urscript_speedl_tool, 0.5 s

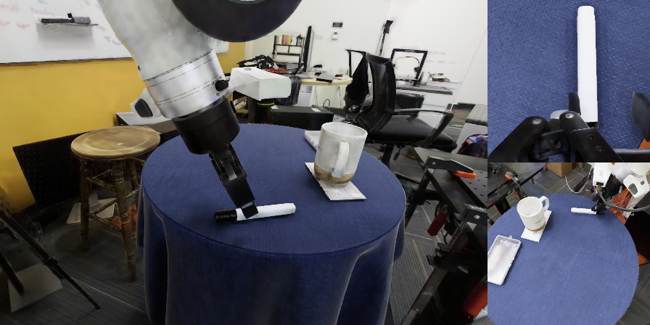R 14 224 311, 41 91 9, 25 -2 -97, 46. Camera 269, 2 45 89, 100 -5 0

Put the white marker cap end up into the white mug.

speedl(in_tool([0.000, 0.000, 0.002, 0.00, 0.00, 0.00]), a=5)
rq_move(122)
